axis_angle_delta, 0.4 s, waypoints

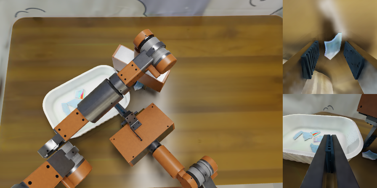R 411 96 75, 74 59 -32, 62 -78 -1, 0. L 506 28 21, 0 1 -100, -51 -86 -1, 38. Camera 254 55 768, 27 -4 -96, -4 -100 3

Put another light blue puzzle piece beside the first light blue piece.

right position: 0.0 0.0 0.0
left position: -0.6 1.2 7.2; rotation: 0.03 0.01 1.00 8.3; gripper: 5.4
